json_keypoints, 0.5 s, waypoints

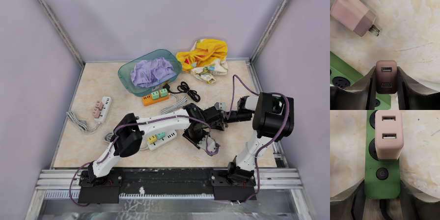R 278 -243 19, 9 89 -45, 99 -10 0, 46. L 176 -130 62, -14 -21 -97, -69 72 -6, 26. Camera -112 -22 857, 49 3 -87, 0 -100 -3
{"right": {"points": [267.4, -349.6, 73.2, 245.4, -239.9, 18.5, 311.5, -246.7, 18.6]}, "left": {"points": [192.8, -104.5, 177.7, 160.2, -113.1, 60.2, 192.1, -146.3, 62.8]}}

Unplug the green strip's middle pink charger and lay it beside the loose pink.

{"right": {"points": [268.4, -349.7, 72.9, 267.8, -242.1, 18.7, 289.4, -244.3, 18.4]}, "left": {"points": [194.0, -97.5, 186.5, 152.4, -88.8, 69.5, 198.2, -137.2, 68.6]}}
